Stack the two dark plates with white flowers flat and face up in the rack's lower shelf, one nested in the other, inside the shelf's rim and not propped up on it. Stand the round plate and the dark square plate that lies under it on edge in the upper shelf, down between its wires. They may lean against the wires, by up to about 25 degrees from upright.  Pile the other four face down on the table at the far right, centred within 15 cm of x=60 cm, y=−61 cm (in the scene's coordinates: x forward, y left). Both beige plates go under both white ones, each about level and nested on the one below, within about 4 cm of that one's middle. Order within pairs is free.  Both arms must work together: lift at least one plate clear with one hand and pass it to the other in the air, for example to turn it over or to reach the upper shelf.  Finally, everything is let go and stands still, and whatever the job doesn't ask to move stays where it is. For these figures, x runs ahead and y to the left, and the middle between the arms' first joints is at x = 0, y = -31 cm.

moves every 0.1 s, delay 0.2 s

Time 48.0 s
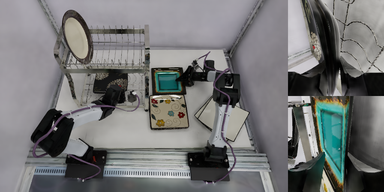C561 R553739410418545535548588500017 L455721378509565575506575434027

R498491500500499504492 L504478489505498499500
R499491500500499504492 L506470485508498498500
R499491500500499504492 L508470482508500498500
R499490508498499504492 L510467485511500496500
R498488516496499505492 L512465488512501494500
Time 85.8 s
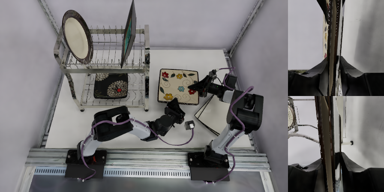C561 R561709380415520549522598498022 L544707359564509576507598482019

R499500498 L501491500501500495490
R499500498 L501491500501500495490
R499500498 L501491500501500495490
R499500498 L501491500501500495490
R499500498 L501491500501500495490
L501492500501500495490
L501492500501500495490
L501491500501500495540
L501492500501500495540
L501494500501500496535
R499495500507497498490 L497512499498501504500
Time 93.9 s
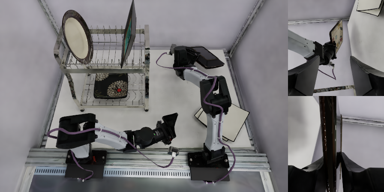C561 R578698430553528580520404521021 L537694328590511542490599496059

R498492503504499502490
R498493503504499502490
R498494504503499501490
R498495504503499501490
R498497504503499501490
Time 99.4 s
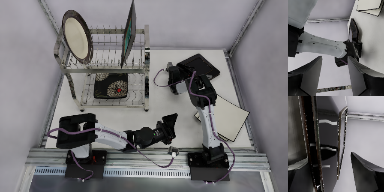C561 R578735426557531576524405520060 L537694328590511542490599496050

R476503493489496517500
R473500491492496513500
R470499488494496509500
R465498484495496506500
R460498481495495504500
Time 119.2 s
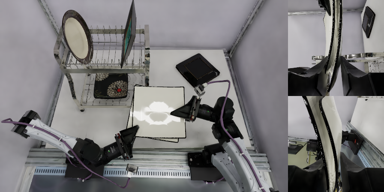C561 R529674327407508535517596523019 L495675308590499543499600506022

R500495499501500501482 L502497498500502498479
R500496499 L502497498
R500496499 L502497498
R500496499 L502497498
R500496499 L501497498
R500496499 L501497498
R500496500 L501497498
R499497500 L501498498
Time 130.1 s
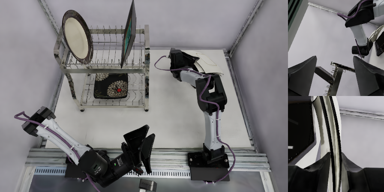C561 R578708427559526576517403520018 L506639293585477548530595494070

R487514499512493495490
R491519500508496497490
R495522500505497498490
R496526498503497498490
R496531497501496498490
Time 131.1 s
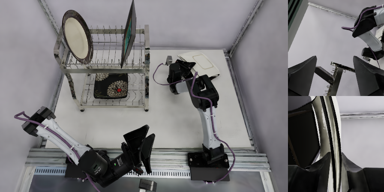C561 R575715427558508581511401502018 L506639293585477548530595494070

R494519497495494498490
R494518498495495498490
R494516500495495498490
R494513501495495499490
R494512502495495499490
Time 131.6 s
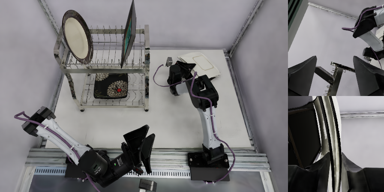C561 R576717426558507581510401502018 L506639293585477548530595494070

R495510502496496499490
R495508502497497500490
R496507502497498500490
R497506501497498500490
R498505501
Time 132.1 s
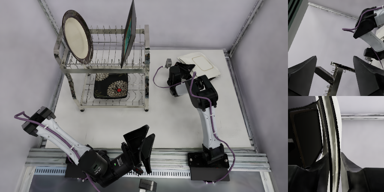C561 R575719426556508582509400504018 L506639293585477548530595494070

R499504501
R499503500
R500503500
R500503500
R500502500
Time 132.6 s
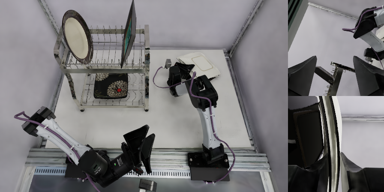C561 R574719426555509583509401505018 L506639293585477548530595494070

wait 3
R500505499498501504540
R499508499496501507540
R499518496491501514538
R500518494492503519505
R498506494495505522500
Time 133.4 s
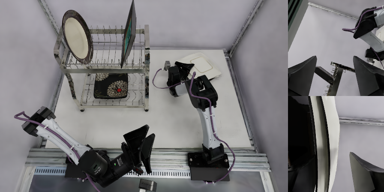C561 R573727425552522583513402518059 L506639293585477548530595494070

R497503492495505522500
R496501492496505520500
R496499492497506518500
R493496492500506514500
R490493491503506510500
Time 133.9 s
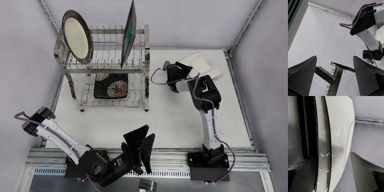C561 R570730423547539579531409526060 L506639293585477548530595494070

R487493489504506507500
R485491488505506505500
R487487488505507504500
R490483489505508503500
R494475490506508502500
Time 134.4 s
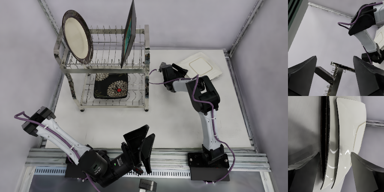C561 R560733419542547578537413532060 L506639293585477548530595494070

R497468491506508501500
R500463489506508501500
R502460488506509501500
R507455481506509500500
R510450475506509500500
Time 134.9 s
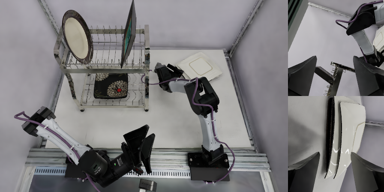C561 R555727415541548578538414533060 L506639293585477548530595494070

R511447473507508500500
R511448473508507501500
R513467480506507500500
R514486486504508499500
R515500491502508498500
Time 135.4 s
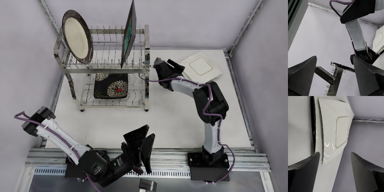C561 R552708409540544581541413527060 L506639293585477548530595494070

R515505493501508498500
R514503494502508498500
R514503495502508498500
R513502496502507499500
R510502497502505499500
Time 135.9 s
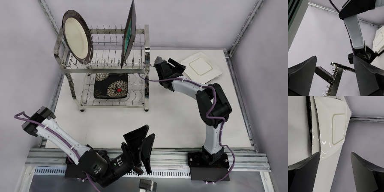C561 R554707407542544580541413526060 L506639293585477548530595494070

R507502499501503499500
R503501500
R501499502
R500499503
R500500503
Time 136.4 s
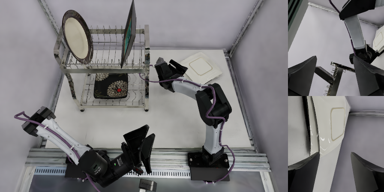C561 R556708406546542578541412524060 L506639293585477548530595494070

R499500503
R499500502
R498500502
R498500502
R498501501
hold
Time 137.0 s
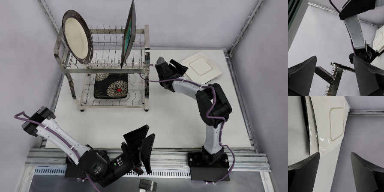C561 R556707406546542578541412523060 L506639293585477548530595494070

hold
R509498495
R520494489
R534490480
R543481475
R541473477503498502500
R535473481503497503500
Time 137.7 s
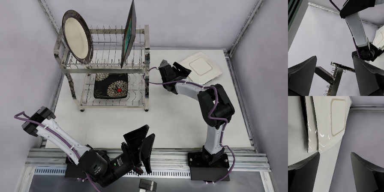C561 R567708400549543576540412524060 L506639293585477548530595494070

R519482489502496502500
R507492495500495501500
R498497499500495501500
R497499499499495501500
R496498499499496501500
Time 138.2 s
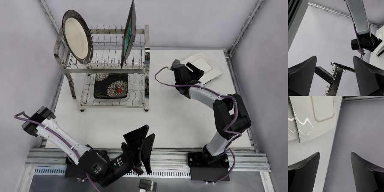C561 R575703396549541577542412521060 L506639293585477548530595494070

R496497499500496501500
R497497498
R499497498
R499497500
R499498501
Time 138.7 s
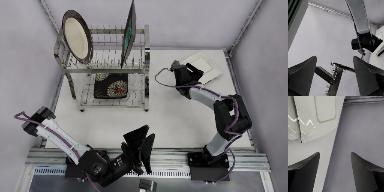C561 R575703396546542578542412523060 L506639293585477548530595494070

hold
hold
hold
hold
hold
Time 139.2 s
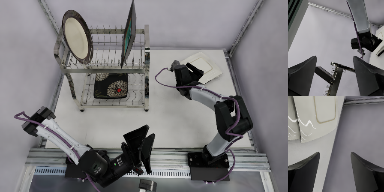C561 R574703396545542579542412523060 L506639293585477548530595494070

hold
hold
hold
hold
hold
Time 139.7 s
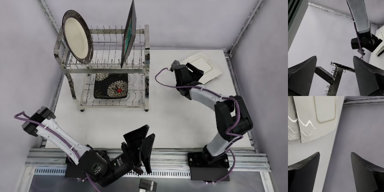C561 R574703396545542579542412523060 L506639293585477548530595494070

hold
hold
hold
hold
hold
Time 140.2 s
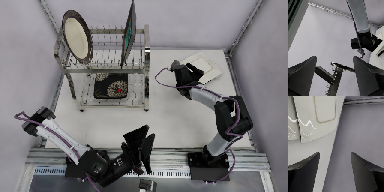C561 R574703396545542579542412523060 L506639293585477548530595494070

done
